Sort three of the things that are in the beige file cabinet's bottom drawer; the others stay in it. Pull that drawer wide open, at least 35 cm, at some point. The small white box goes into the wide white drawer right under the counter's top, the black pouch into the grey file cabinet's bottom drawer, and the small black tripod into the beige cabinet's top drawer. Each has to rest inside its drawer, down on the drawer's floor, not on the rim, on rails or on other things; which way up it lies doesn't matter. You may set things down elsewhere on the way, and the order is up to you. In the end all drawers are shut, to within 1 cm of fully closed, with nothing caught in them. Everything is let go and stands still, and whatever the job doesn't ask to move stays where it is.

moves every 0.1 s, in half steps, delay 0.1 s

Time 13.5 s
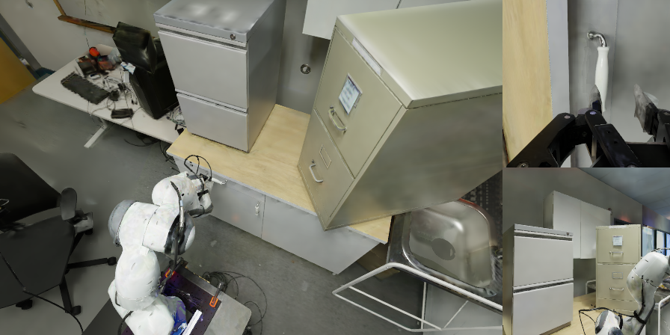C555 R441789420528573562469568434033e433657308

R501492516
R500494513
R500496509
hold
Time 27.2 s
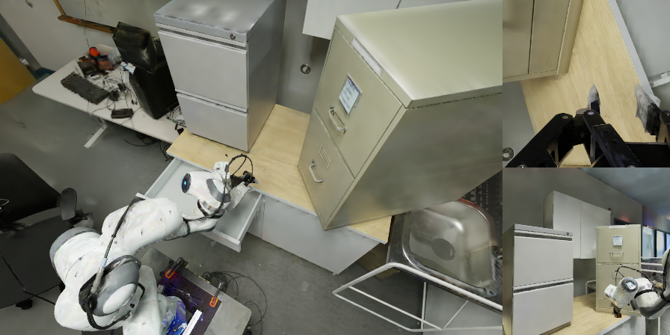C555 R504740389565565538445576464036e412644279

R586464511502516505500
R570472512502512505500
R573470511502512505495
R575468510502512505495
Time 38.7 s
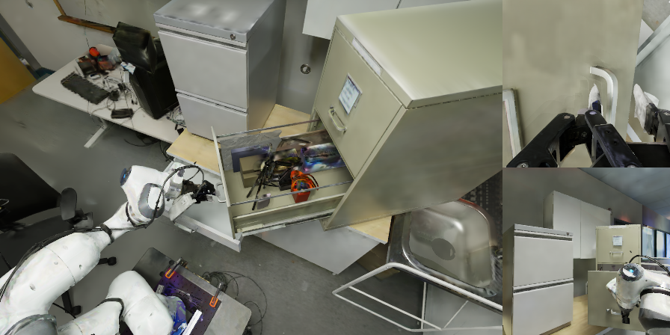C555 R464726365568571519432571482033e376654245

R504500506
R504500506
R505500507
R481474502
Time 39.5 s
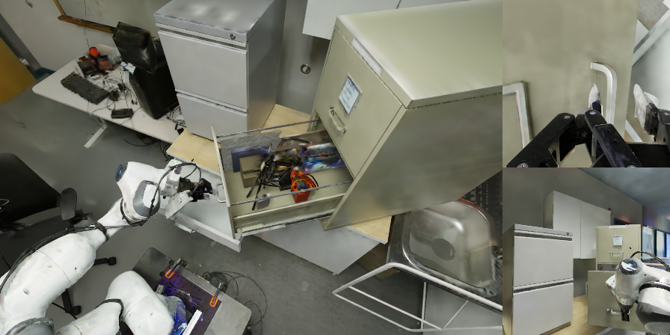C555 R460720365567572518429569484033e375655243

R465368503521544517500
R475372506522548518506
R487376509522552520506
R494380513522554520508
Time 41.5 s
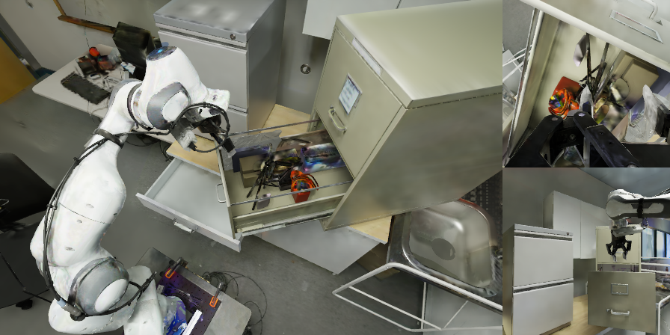C555 R480660373533594502444518581050e408644279

R578494523513538515506
R574496521511536514506
R567496517509534513505
R557496515508530511500
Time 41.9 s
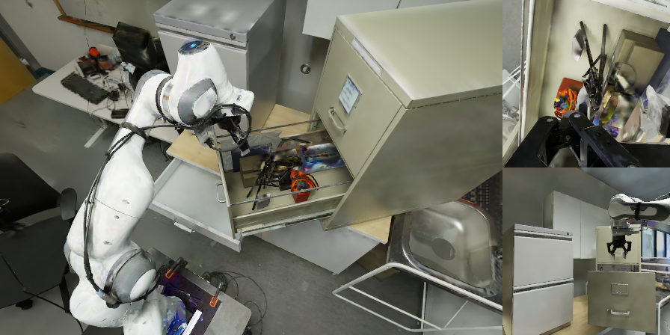C555 R491660376526596504456508589056e420645284

R548498515506528510500
R539500512505524509500
R530500511504522506500
R524500510504520506500
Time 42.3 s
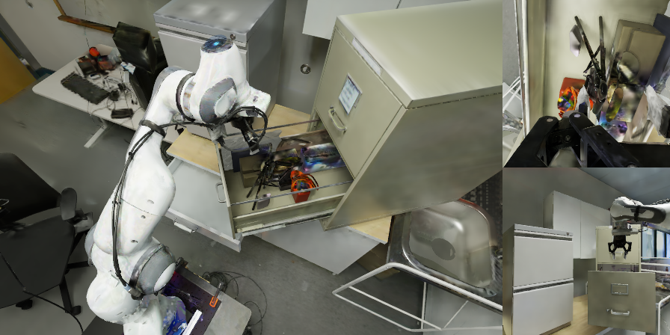C555 R498659377522597506464503593056e429648288

R522502509503518504500
R521502508501518503500
R519504507501518503500
R516504508498516504500
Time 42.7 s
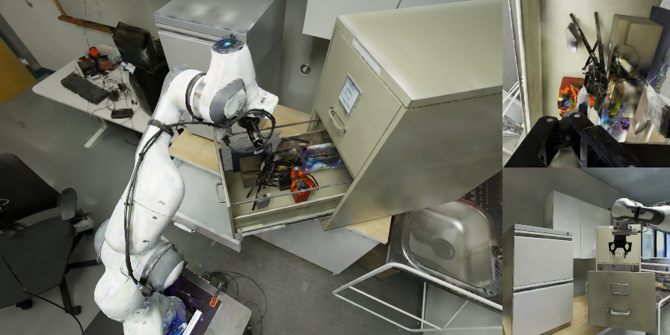C555 R502659378520598508468499595056e433649290

R511504505499514502500
R506504505497512501500e516512521
R503504504497512501500
R501504503496510500500
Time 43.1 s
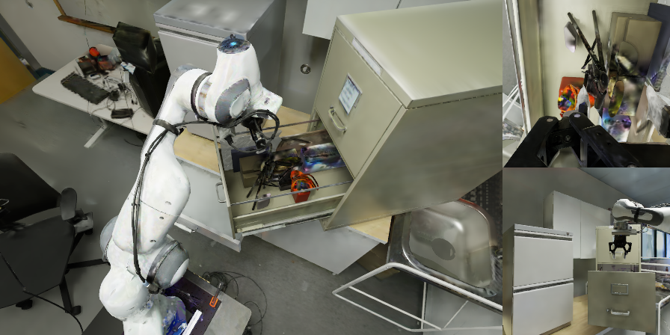C555 R503659378518598508470498595056e435650291

R502504501496510498500
R504504502498508499500
R504504500498506499500
R504502497
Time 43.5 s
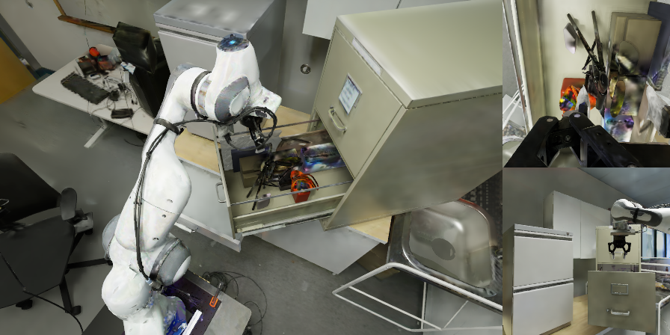C555 R503660379519598506473499596056e435651293

hold
hold
hold
hold
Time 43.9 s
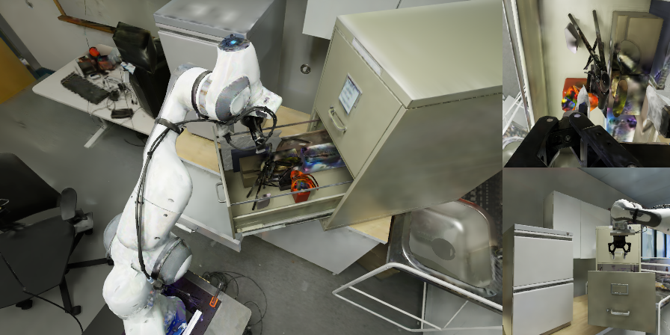C555 R503660379519598506475499597056e436651293

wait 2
R512528504501500494500
R522554509504500488500
R525560508503500486500
R527576500502500483500
R528584494503500479500
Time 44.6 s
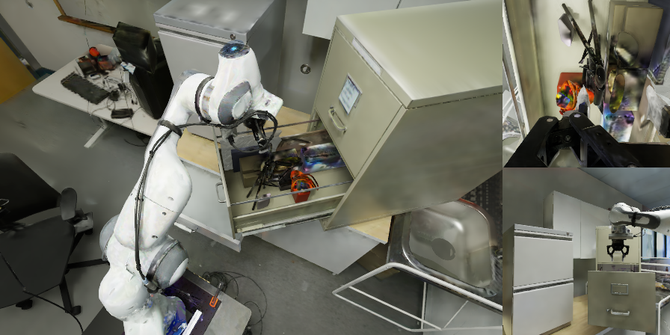C555 R507665382523597508475498597056e434650291

R529590492504500478500
R530598488504500478500
R530604484502500479500
R529600483503500479500
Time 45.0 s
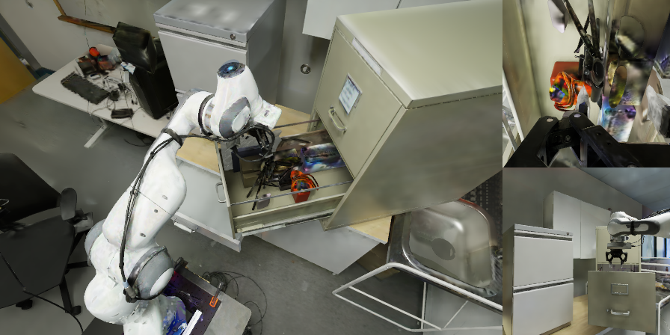C555 R512676386532594510474498597056e427647286

R527590482503502484500
R523576480502502487500
R520560478500502491500
R514558480
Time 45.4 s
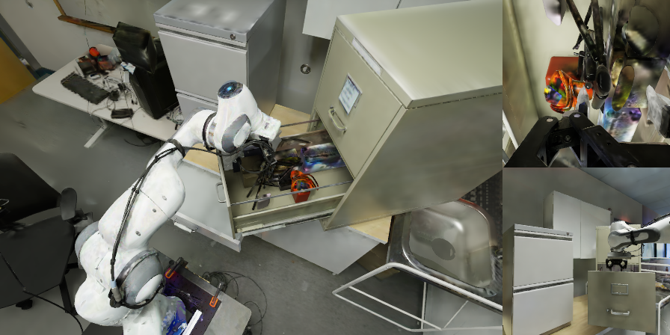C555 R516687387538592511474499596056e423646284

R514550485
R515538487503502495500
R514528489503502495500
R514526489503502495500
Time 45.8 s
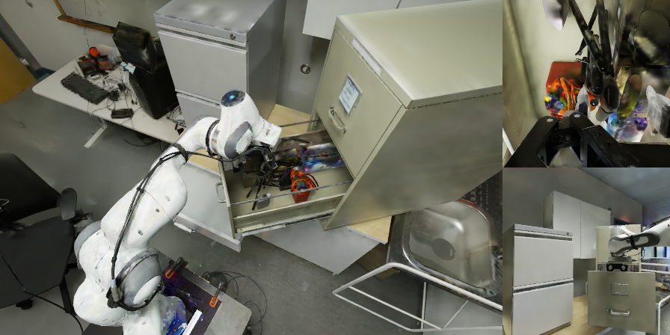C555 R518693386538592511474499596056e423645283

R512524488
R513526491
R513526491
R512520490
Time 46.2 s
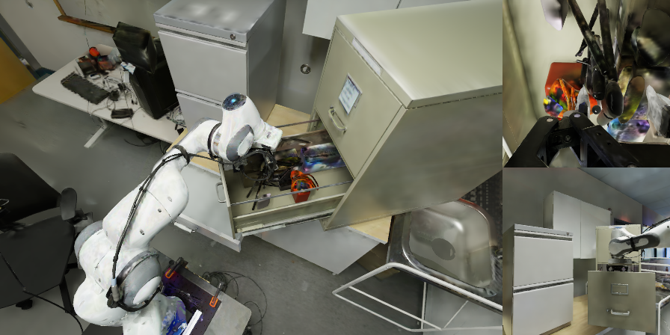C555 R519696386538592511474499596056e423645283

R511516492
R509512491
R509510491
R509510491
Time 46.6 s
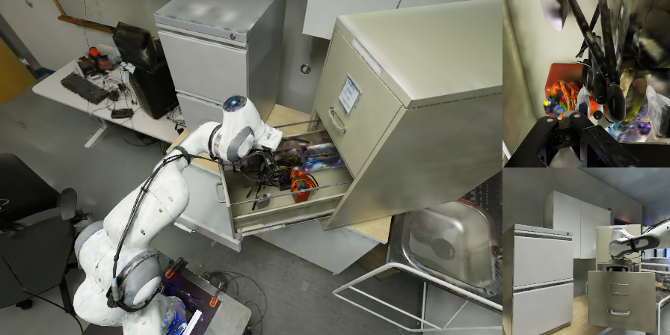C555 R519697386538592511474499596056e423645283

R509508491
R506508492
R502504492
R496500494
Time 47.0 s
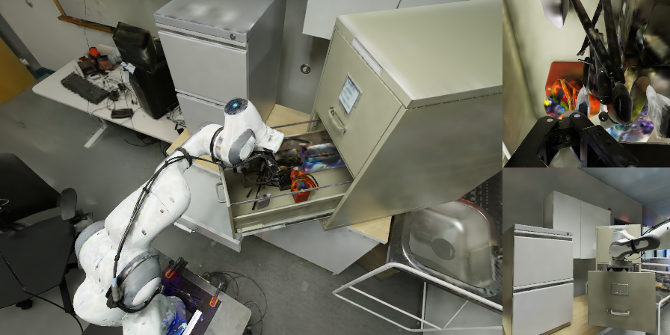C555 R521698385539591512474499597056e423645283

R493496496
R494496499
R497498501
hold
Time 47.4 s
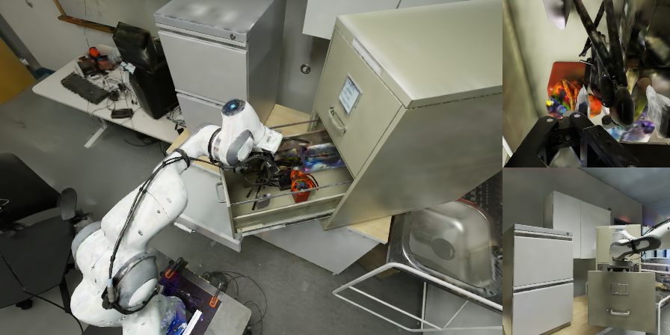C555 R520698385540591511474499597056e422645282

hold
hold
hold
hold
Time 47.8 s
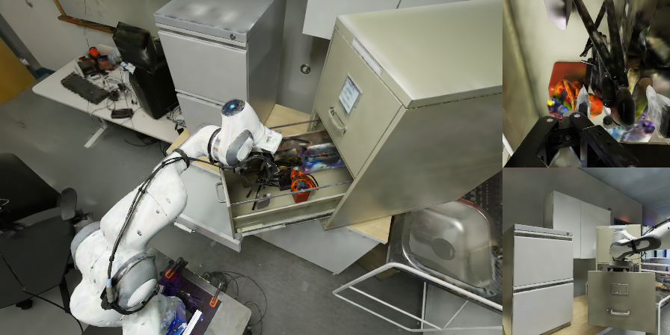C555 R520698384540591511475499597056e421645282

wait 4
R500500504500500500460
R500500504500500500460
R501498503500500500460
R501498503500500500460
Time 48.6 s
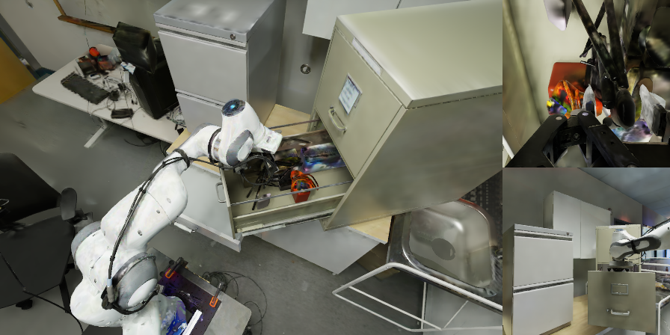C555 R520698385540591511475499597040e421645282

R501498503500500500464
R501498503500500500467
R501498503500500500467
R502498501500500500467
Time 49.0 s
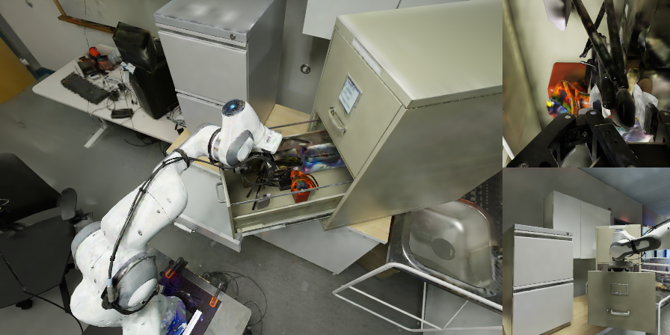C555 R520698385540591511475499597032e422645282

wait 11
R498474499
R498452499
R496432498
R495422497
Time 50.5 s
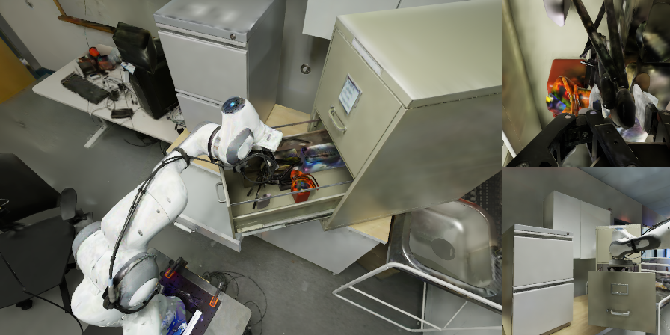C555 R520695385540591512475499597032e422645283

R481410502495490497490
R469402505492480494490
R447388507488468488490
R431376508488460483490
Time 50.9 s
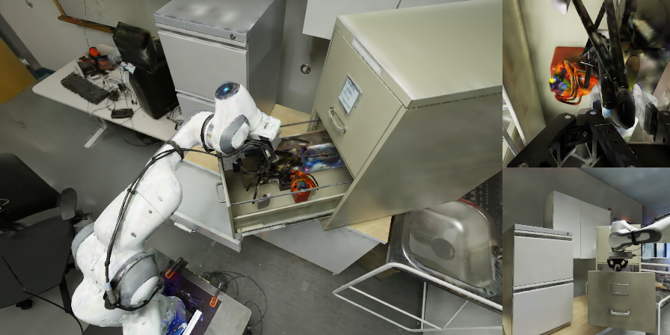C555 R518682386542590512472500596032e421645283

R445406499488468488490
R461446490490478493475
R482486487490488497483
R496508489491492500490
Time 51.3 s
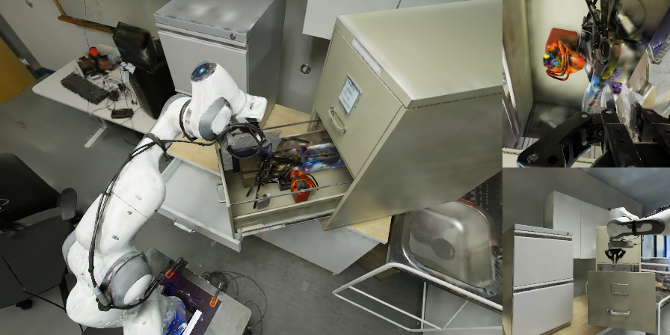C555 R510667388547587516460505591006e418645282

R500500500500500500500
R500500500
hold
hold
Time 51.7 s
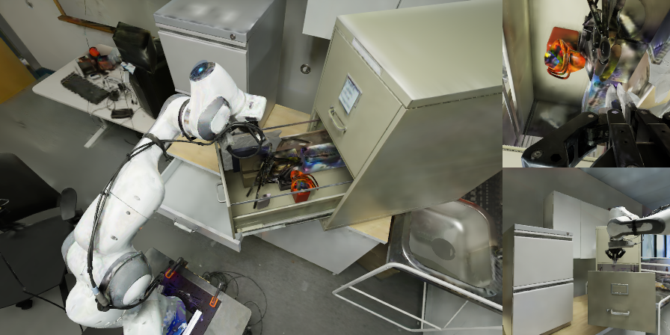C555 R510666387547587516459506591000e418644282

hold
hold
R498520495500502504540
R496536489502504510540
R495554484503506513540
